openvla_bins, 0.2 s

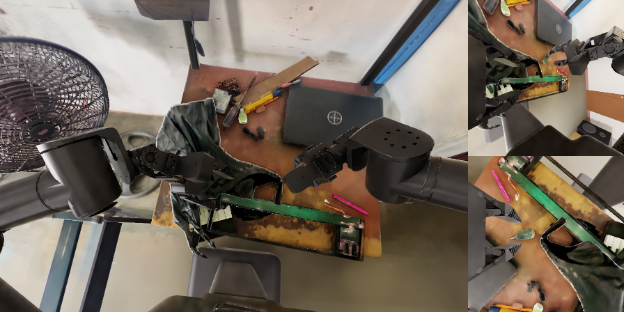R 216 51 661, -5 29 96, -53 -82 22, 50. L -16 89 557, 69 36 63, -21 93 -30, 62. Camera 717, 0 -31 -95

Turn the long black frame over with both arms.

140 133 122 130 129 163 131 142 133 129 128 128 128 168
